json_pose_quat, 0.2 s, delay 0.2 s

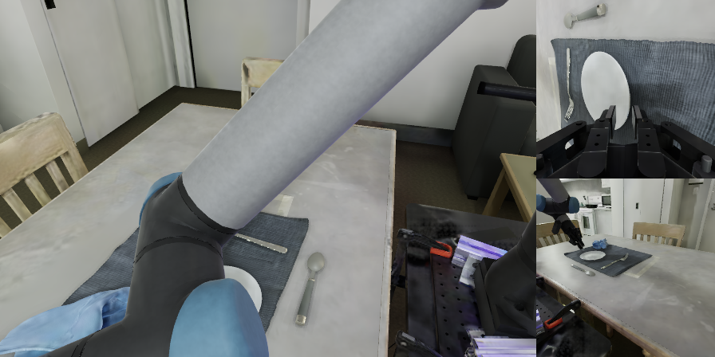R 485 227 57, 3 -69 -72, -2 72 -70, 20. Camera 298 462 507, 24 -79 -56, -96 -29 0
{"arm": {"position": [0.485, 0.227, 0.057], "rotation": [0.013, -0.014, 0.927, -0.375], "gripper": 0.020}}

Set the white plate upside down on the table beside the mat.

{"arm": {"position": [0.484, 0.225, 0.055], "rotation": [0.010, -0.016, 0.927, -0.374]}}
